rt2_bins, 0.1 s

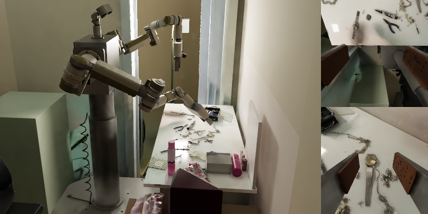R 601 125 114, 54 41 -73, 60 -80 -1, 53. L 404 373 374, -2 0 -100, -2 -100 0, 84. Camera 523 -1775 890, -10 93 -34, 99 11 0

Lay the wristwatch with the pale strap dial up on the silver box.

0 128 134 118 128 129 129 96 128 128 128 128 128 128 0
